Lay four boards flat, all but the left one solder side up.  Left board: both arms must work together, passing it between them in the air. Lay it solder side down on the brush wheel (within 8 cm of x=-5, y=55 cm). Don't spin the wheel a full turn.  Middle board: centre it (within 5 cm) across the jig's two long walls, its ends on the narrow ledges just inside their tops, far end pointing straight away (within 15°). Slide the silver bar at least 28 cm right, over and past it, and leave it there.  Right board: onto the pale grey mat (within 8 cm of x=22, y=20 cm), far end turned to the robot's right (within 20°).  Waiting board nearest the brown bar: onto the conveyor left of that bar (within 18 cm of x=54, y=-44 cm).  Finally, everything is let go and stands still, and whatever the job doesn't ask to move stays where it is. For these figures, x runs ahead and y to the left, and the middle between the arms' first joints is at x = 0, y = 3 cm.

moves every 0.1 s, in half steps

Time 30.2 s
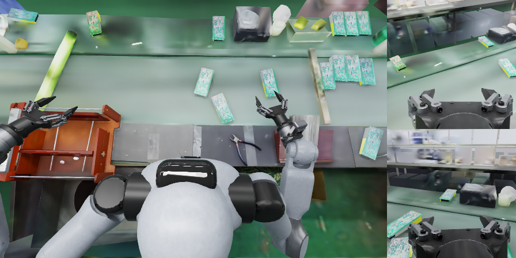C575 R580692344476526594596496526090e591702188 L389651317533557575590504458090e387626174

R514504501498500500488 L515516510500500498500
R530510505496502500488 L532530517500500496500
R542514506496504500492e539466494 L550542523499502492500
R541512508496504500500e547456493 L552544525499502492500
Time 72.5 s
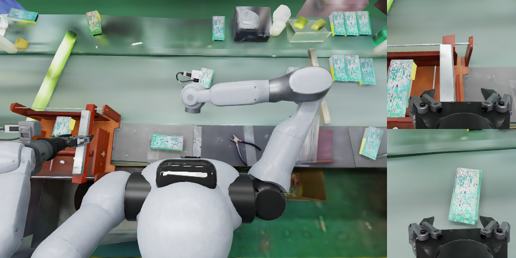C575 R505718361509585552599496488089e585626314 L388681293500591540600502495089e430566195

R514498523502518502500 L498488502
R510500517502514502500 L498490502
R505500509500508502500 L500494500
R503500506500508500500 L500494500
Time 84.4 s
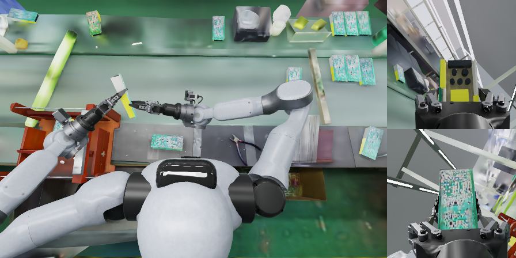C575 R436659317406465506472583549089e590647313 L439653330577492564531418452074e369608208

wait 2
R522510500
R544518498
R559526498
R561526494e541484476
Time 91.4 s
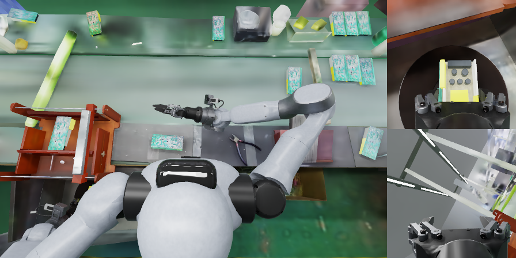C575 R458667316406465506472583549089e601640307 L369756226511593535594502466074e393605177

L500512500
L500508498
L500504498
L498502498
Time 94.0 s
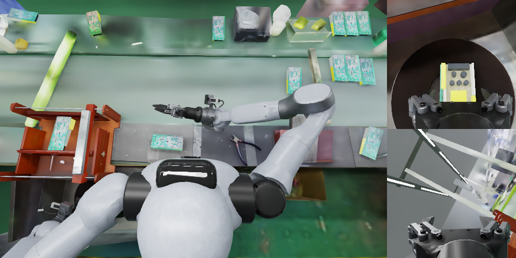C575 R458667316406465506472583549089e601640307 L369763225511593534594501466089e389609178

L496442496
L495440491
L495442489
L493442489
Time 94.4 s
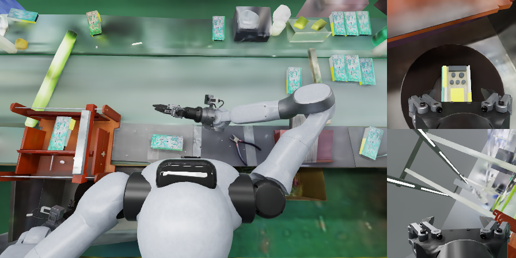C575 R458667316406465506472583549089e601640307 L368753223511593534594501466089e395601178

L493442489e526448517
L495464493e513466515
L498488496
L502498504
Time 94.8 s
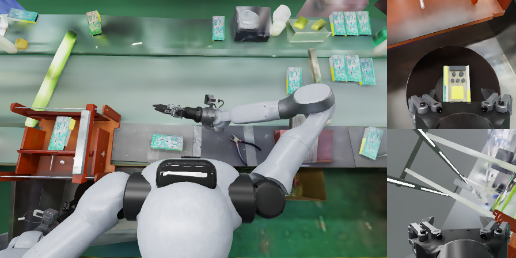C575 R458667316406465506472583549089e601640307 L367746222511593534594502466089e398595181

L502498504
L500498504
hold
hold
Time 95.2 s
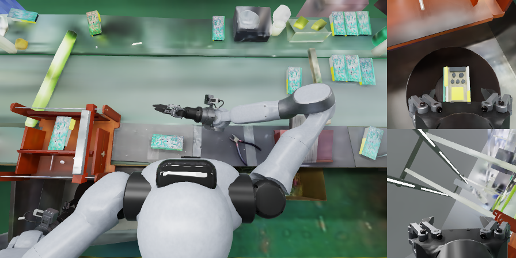C575 R458667316406465506472583549089e601640307 L368746222511593534594502466089e398595181

hold
hold
hold
hold
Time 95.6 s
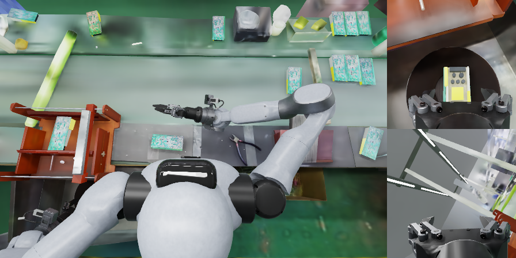C575 R458667316406465506472583549089e601640307 L367745222511593534594502466089e398595181

hold
hold
hold
hold
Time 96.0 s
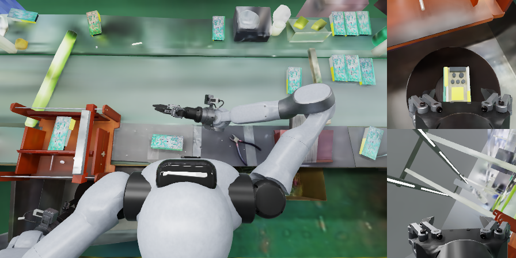C575 R458667316406465506472583549089e601640307 L367745222511593534594502466089e398595181

hold
hold
hold
hold
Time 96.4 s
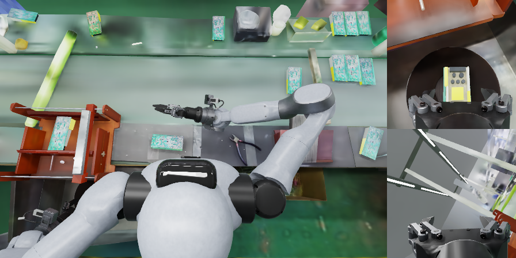C575 R458667316406465506472583549089e601640307 L367745222511593534594502466089e398595181

done
